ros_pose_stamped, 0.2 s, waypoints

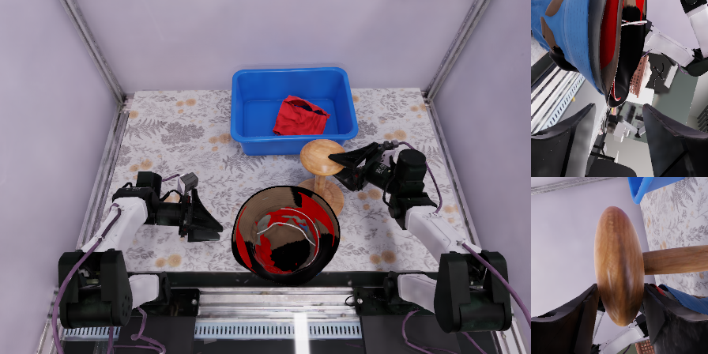R 305 -151 222, 67 72 -20, -20 -8 -98, 45. L 140 149 181, 4 -96 -26, 3 -26 96, 50. Camera -186 16 976, 51 1 -86, 0 -100 -2
right_pose: {position: {x: 0.3054, y: -0.1512, z: 0.2216}, orientation: {x: -0.706, y: 0.317, z: -0.204, w: 0.600}}
right_gripper: {position: 0.0448}
left_pose: {position: {x: 0.1400, y: 0.1490, z: 0.1806}, orientation: {x: 0.794, y: 0.027, z: 0.007, w: 0.607}}
left_gripper: {position: 0.0496}

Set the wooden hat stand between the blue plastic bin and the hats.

right_pose: {position: {x: 0.3025, y: -0.1099, z: 0.2505}, orientation: {x: -0.709, y: 0.221, z: -0.191, w: 0.642}}
right_gripper: {position: 0.0000}
left_pose: {position: {x: 0.1398, y: 0.1489, z: 0.1806}, orientation: {x: 0.794, y: 0.027, z: 0.007, w: 0.608}}
left_gripper: {position: 0.0504}
